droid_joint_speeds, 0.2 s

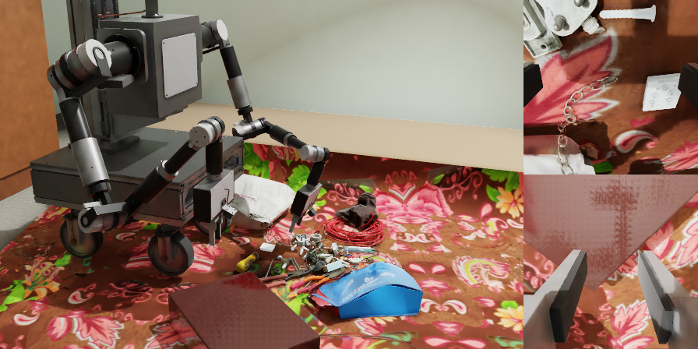R joints 120 -72 -85 -104 19 136 0, 387 -422 317, -3 1 -100, 1 -100 -1, 27. L joints -110 -93 132 -70 -24 99 -36, 420 197 82, -31 -4 -95, -8 -100 6, 67. Camera 944 -1618 967, -32 88 -34, 94 34 0

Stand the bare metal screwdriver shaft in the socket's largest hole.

[0.00, 0.00, 0.00, 0.00, 0.00, 0.00, 0.00, 0.68, -0.30, -0.16, -0.47, 0.46, -0.36, 0.16, -0.84, 0.18]
